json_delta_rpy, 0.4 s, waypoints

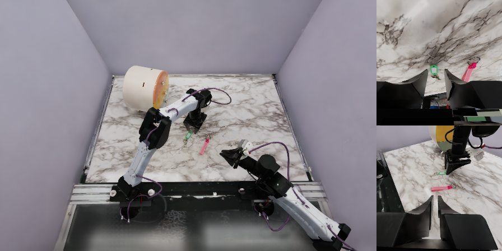R 156 -125 120, 61 79 -10, 79 -61 0, 13. L 328 12 33, 1 -5 -100, -49 -87 3, 44. Camera -113 44 852, 49 -1 -87, -1 -100 0

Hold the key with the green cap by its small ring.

{"right": {"position": {"x": 0.3, "y": -0.2, "z": 0.1}, "rotation": {"roll": 0.0, "pitch": 0.0, "yaw": -0.1}, "grip": 0.13}, "left": {"position": {"x": -3.3, "y": 8.2, "z": 4.8}, "rotation": {"roll": 1.8, "pitch": 0.7, "yaw": -1.2}}}
